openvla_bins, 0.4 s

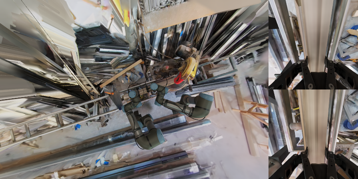R 253 -30 1367, 13 0 99, -31 -95 4, 58. L 58 37 1358, 25 -5 97, -32 -95 4, 58. Camera 1525, 0 -4 -100

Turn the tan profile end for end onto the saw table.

100 108 108 129 127 185 52 94 64 106 127 126 185 54
